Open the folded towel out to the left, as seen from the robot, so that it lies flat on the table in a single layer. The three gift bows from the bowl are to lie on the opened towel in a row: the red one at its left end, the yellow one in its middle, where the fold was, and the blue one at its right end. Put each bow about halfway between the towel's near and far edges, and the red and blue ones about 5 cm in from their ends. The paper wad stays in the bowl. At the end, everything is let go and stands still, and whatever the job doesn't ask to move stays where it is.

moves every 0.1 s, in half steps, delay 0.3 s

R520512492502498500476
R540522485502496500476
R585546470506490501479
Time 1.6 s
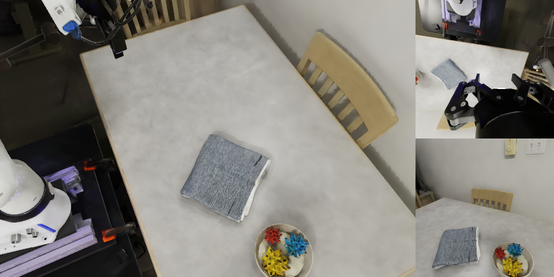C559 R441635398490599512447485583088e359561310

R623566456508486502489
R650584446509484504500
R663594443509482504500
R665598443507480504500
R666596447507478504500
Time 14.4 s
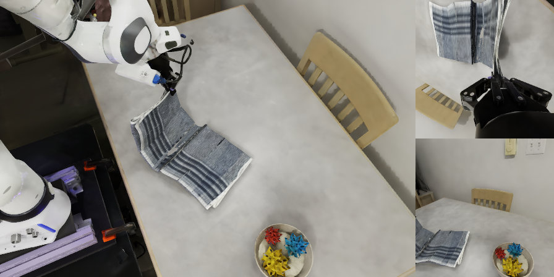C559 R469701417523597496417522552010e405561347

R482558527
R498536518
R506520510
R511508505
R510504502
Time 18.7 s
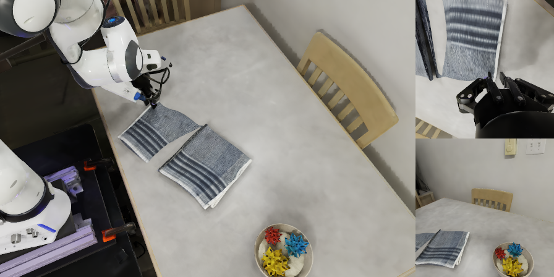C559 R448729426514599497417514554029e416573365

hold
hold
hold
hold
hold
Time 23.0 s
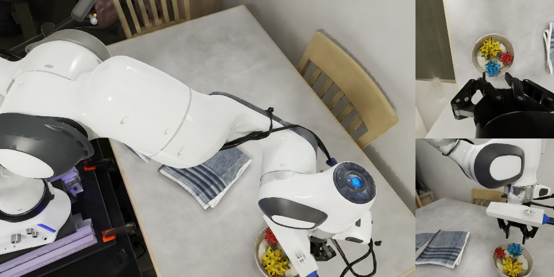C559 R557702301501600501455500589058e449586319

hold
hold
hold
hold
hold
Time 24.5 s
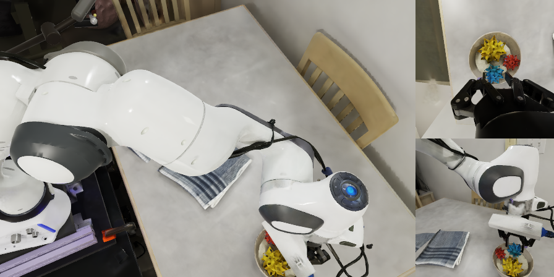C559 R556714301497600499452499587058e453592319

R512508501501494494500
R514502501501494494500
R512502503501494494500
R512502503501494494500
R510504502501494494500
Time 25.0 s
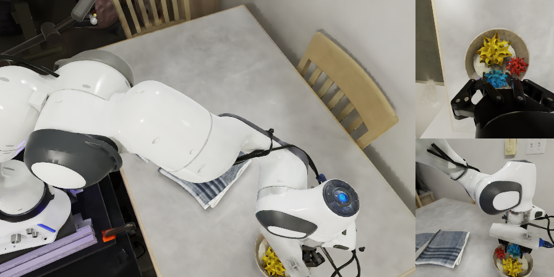C559 R556721301497600499451499587058e455596319

R508504502503496497500
R502504498
R501502496
hold
hold
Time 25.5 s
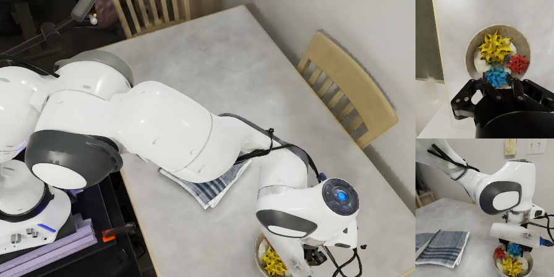C559 R557721301499600500449500586058e455596319

hold
hold
hold
hold
R500500500498500500460
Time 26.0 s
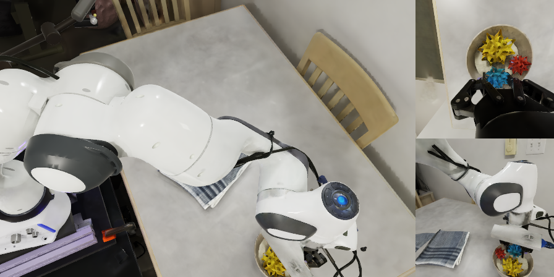C559 R557721301500600500449499586058e455596318

R500500500498500500460
R500500500498500500460
R498500500498500500460
R498500500500500500460
R498500500500500500460
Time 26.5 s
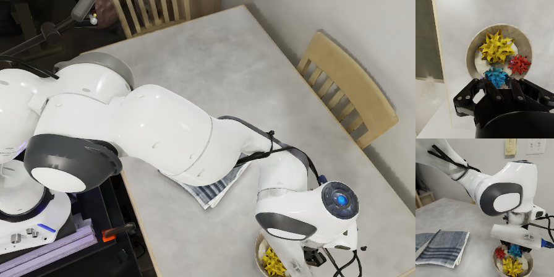C559 R557721301500600500449499586042e455596318

R498500502500500500460
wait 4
R498476500
R498452500
R487404511
R474360525
R427380570
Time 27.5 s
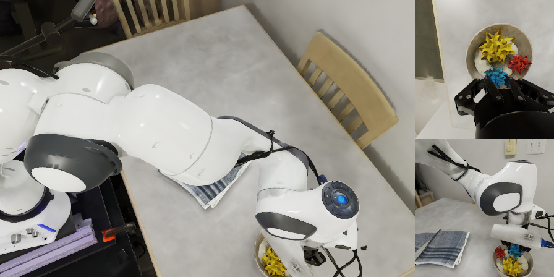C559 R558720301500600500448500586039e455595318

R384414611
R349462642499502506490
R334494655497502505490
R332506653
R335506647
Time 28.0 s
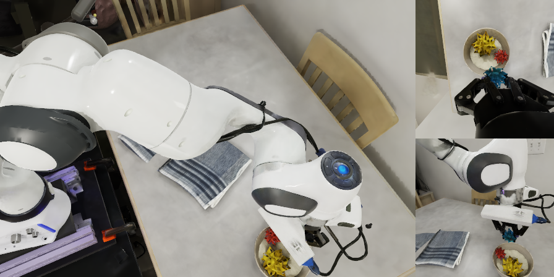C559 R553704311502600501447500585039e447584322

R341502638500502500490
R349500632
R365510615
R378522602
R416548563
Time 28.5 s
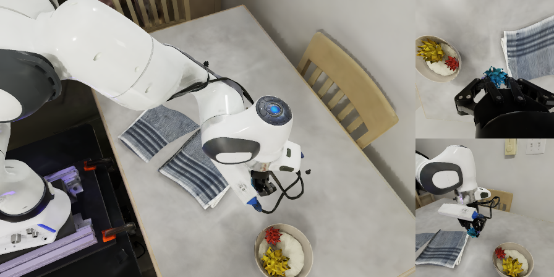C559 R527708342499600501446499584039e434572332

R448568529
R477574503
R495576493
R503562495
R507548495
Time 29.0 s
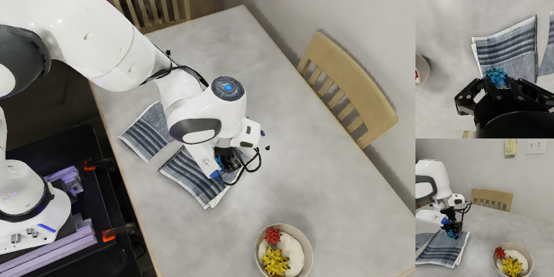C559 R509716359500600501445499584039e429569337

R511532496
R513522497
R515512497
R515506497
R513504497
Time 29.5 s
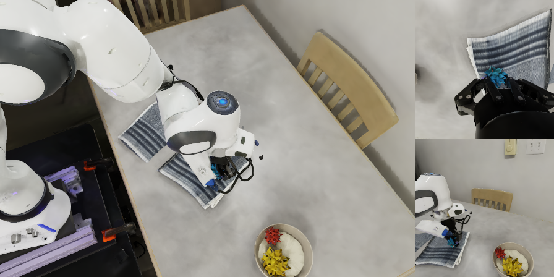C559 R507726358500600501446499584039e435574339

R513502497
R511502496
R511502496
R509502496
R507502497
R502502498
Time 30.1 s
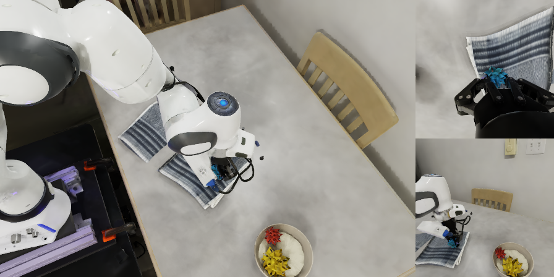C559 R508727359500600501446499584039e436574339

hold
hold
hold
hold
R498498500500500502528
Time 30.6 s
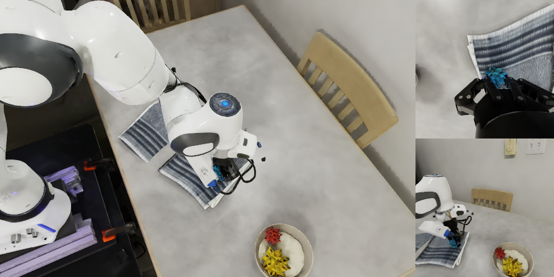C559 R509728358500600500447500585039e437575339

R498498500500500502528
R498498500500500502528
R498498500500500500521
R498498500500500500512
hold
hold
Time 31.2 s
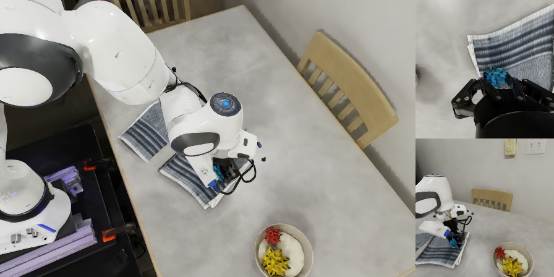C559 R509728358500600500447500585059e437575339

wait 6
R498478500
R498458500
R498408500
R498364500
R511344472
R521340443
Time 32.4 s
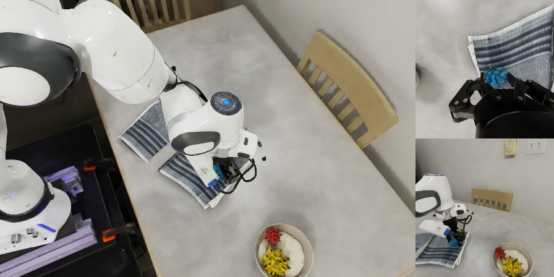C559 R509726358500600500447500585067e435574338

R540386394500498498500
R557432359
R569478339500492500500
R578504337502492502500
R587516343502492502500
